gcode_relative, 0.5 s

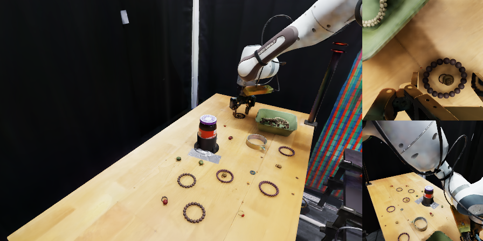R 666 -230 16, 1 2 -100, 55 83 2, 74. Camera 357 658 484, 55 -67 -50, -78 -63 -1

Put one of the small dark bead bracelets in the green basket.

G91 G1 X0.2 Y0.5 Z-1.1
